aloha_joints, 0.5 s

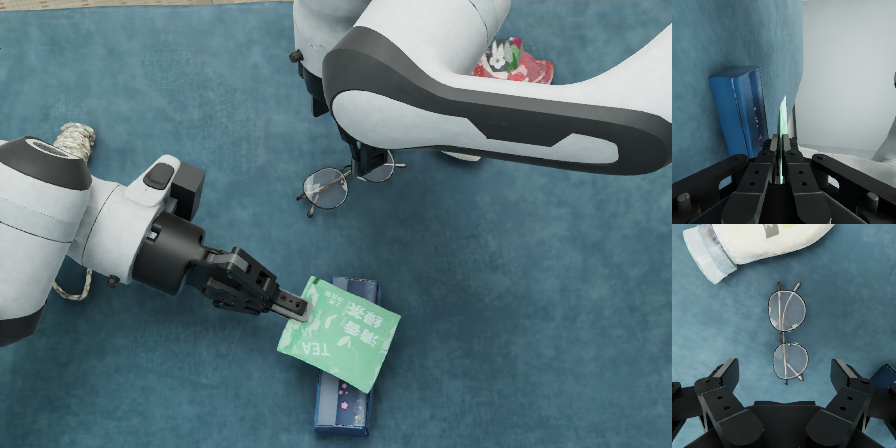R joints 144 -72 -104 -98 -73 105 76, 612 -16 96, -1 1 -100, -89 -45 0, 80. L joints 22 41 -21 -120 -52 103 19, 426 43 79, -38 -89 -23, -9 -21 97, 3. Camera 105 15 885, 45 -2 -89, -5 -100 0
[0.388, 0.719, -0.364, -2.088, -0.914, 1.803, 0.336, 0.03, 2.513, -1.259, -1.807, -1.703, -1.271, 1.835, 1.319, 0.95]

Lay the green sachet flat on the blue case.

[0.389, 0.733, -0.371, -2.130, -0.953, 1.861, 0.383, 0.00, 2.510, -1.249, -1.810, -1.712, -1.273, 1.837, 1.319, 0.95]
